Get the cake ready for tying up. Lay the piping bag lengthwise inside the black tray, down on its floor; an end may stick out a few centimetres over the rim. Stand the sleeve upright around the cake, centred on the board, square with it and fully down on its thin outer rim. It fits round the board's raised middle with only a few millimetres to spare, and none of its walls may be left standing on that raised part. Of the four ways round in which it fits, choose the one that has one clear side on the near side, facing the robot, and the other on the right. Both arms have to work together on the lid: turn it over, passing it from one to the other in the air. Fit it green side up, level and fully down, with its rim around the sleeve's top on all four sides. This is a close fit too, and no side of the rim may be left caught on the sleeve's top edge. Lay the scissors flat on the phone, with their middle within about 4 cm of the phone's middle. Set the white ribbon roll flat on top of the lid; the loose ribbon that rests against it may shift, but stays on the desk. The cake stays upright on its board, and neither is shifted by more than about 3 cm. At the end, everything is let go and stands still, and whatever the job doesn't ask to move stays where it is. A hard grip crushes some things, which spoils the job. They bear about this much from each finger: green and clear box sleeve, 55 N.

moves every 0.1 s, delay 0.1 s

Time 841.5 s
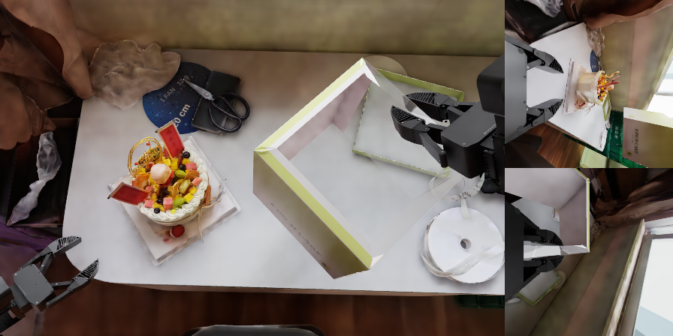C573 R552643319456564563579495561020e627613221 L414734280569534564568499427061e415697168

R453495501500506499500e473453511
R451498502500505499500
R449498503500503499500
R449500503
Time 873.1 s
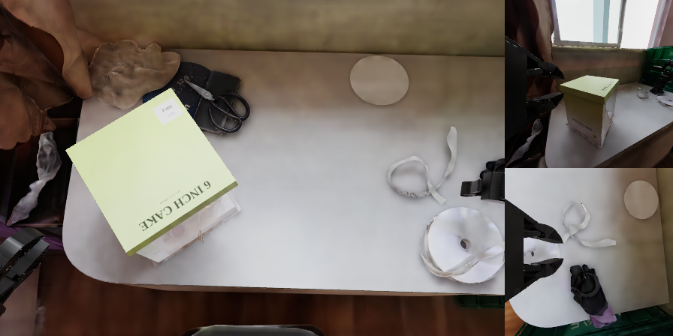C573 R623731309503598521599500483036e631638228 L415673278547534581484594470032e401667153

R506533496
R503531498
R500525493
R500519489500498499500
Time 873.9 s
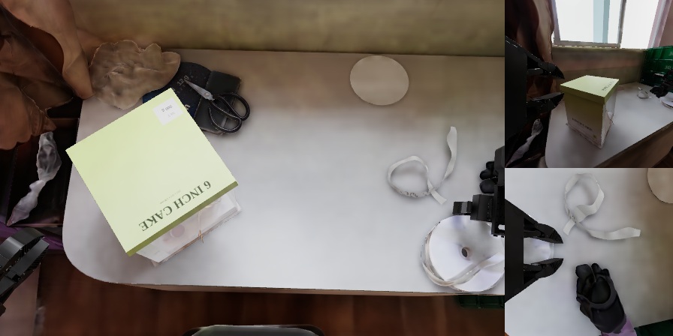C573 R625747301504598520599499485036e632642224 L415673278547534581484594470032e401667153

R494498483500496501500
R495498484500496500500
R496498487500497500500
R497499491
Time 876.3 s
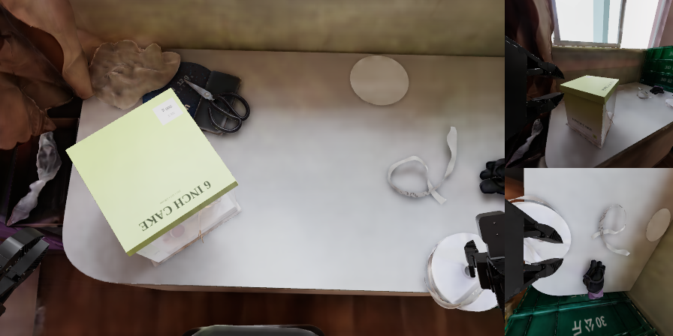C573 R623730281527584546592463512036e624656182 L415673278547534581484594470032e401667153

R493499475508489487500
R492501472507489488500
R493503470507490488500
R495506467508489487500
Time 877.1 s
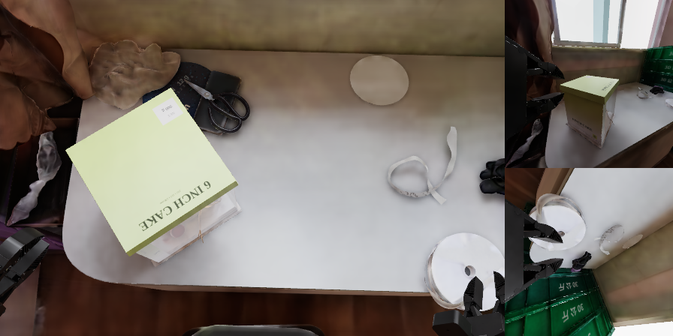C573 R620724264537547580558421519036e611632159 L415673278547534581484594470032e401667153

R497520446513482476511
R497524447514482476515
R497525451515482476510
R499536476510488483507
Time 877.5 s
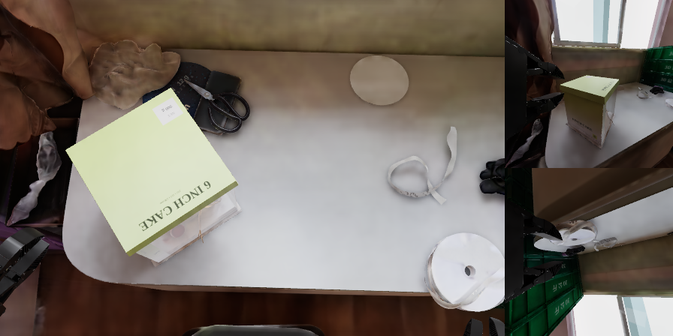C573 R618729244526514596522403509050e613639161 L415673278547534581484594470032e401667153

R501546500505493490500
R500534511504495494500e489545502
R501526508502497497500e488531499
R502514502
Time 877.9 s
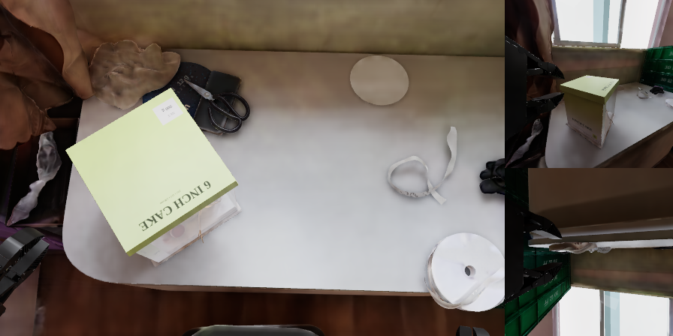C573 R617744241513500599502400499056e611659162 L415673278547534581484594470032e401667153

R501505501
R499502499
R499501499
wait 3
R500501503
R501501508
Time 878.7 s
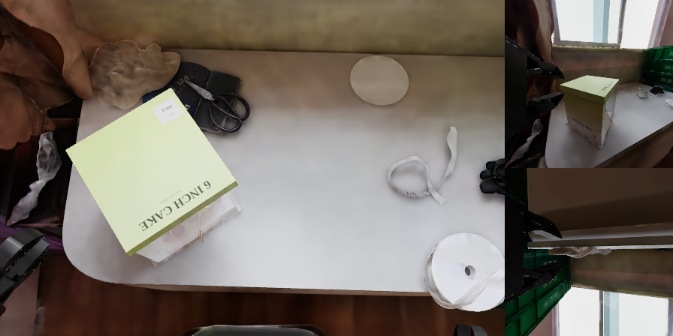C573 R618746241513499599501400499056e609663162 L415673278547534581484594470032e401667153

R501499516
R502498522
R502497524
R502497523e499505502
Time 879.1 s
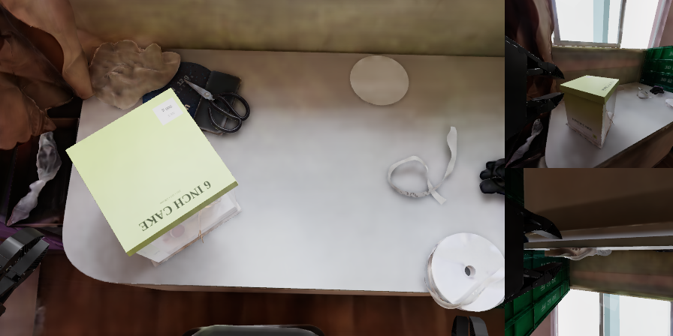C573 R618747247513500599501400500056e610664164 L415673278547534581484594470032e401667153

R502497518e498504500
R502497513
R500498508501500500460
R500498504500500500460
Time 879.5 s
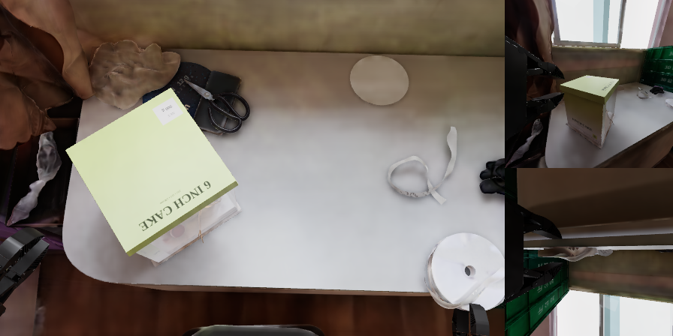C573 R619746252513500599501400500056e610665164 L415673278547534581484594470032e401667153

R500498502500500500460
R501498502501500500470
R501500501500500500477
R500500501500500500477
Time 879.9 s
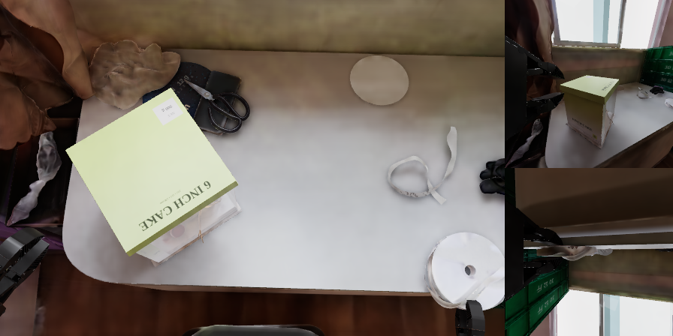C573 R619746253513499599501400499024e610665164 L415673278547534581484594470032e401667153

R500500501500500500477
R500495501
R500490500
R500481500
R500476501
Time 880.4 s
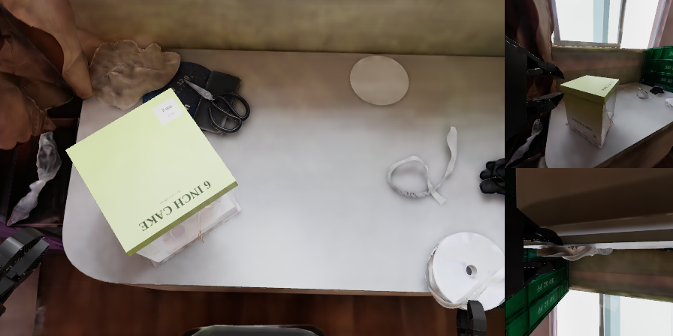C573 R619744253513500599501400500024e611663164 L415673278547534581484594470032e401667153

R500478502
R500483501
R500490501
R500496501
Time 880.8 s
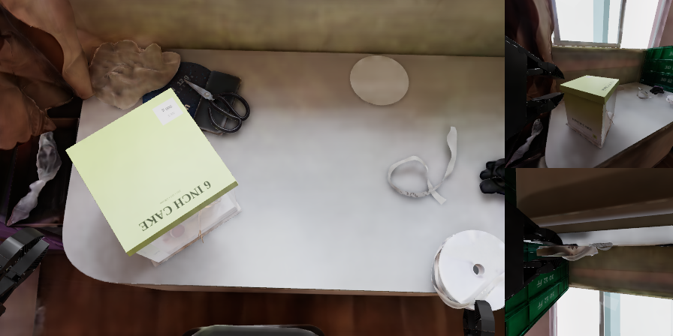C573 R619737253513500599501400500024e612657163 L415673278547534581484594470032e401667153

R500498501
R500498501
R500498501
R500498501
R500498501
R500498501
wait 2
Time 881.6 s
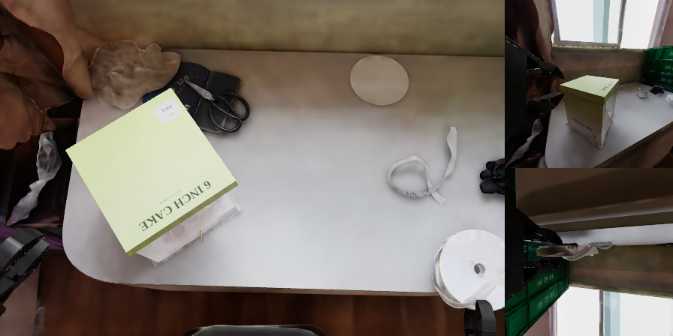C573 R619736253513500599501400499024e612656163 L415673278547534581484594470032e401667153

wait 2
R492492506500496500490
R484483511500492500490
R472470519500485499490
R464462524500480500490
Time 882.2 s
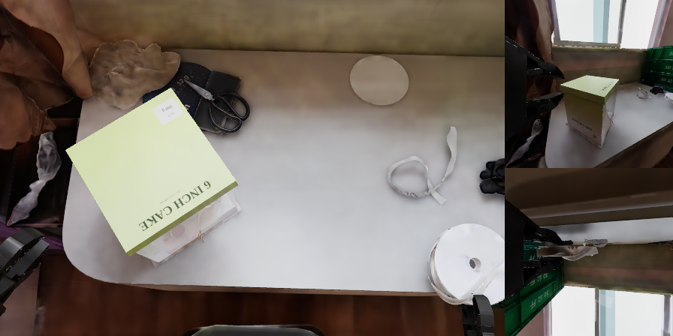C573 R615731257504500600501400499024e615651165 L415673278547534581484594470032e401667153

R459457529500478500490
R458457529500478500490
R455459531500478500490
R454462532500479499490
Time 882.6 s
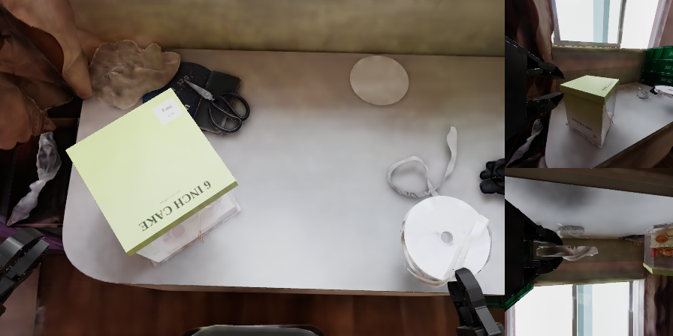C573 R598714269473500596501400500024e622639172 L415673278547534581484594470032e401667153

R452464534501481500490
R451466534501482500490
R450468535500482500490
R450469536501483500490
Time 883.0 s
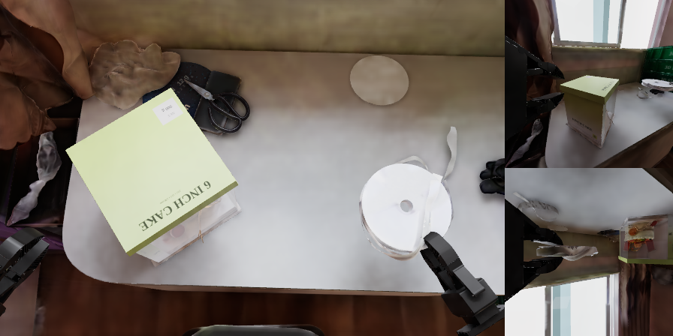C573 R579701284448501585500400501024e626635180 L415673278547534581484594470032e401667153

R449470537502483500490
R449471536501483500490
R450471536501484500490
R451472537501484500490
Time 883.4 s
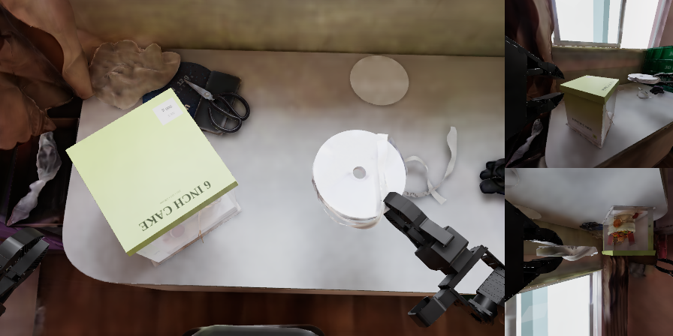C573 R558690300428501570500400502024e631639196 L415673278547534581484594470032e401667153

R451473537501484500490
R452472538502484500490
R451474535501484500490
R450475533501484499490
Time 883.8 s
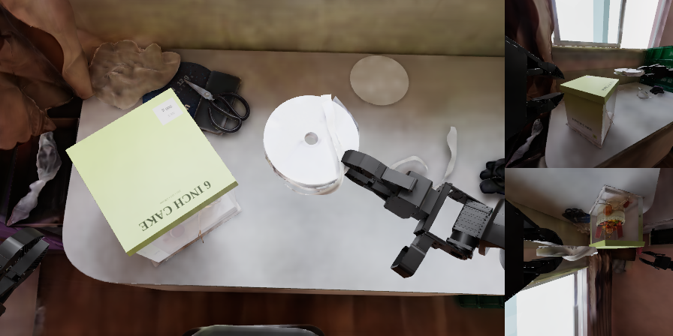C573 R537679315414500551501400501024e631642222 L415673278547534581484594470032e401667153

R447479526501483499490
R444481521501483499490
R442487511501483498490
R442490504501483497490
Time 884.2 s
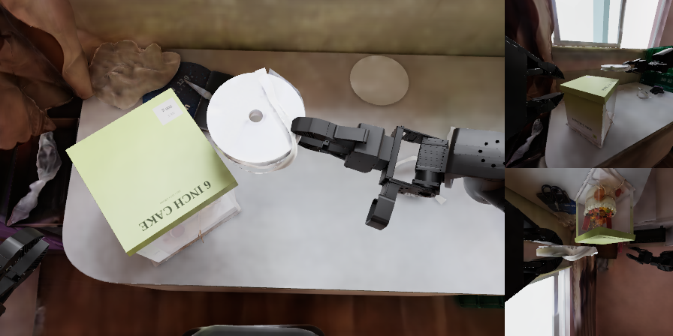C573 R513671324404501527499400501024e622641250 L415673278547534581484594470032e401667153

R444495495500484497490
R445497490500485497490
R445501484500485497490
R446502482500485497490e455504530
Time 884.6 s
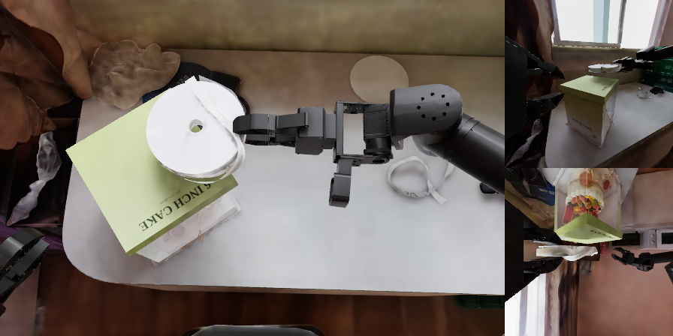C573 R489670321400505503495400500024e605639270 L415673278547534581484594470032e401667153

R451505483500486497490e455506526
R454507485500488497490
R473512493501494496490
R492515500501498496490
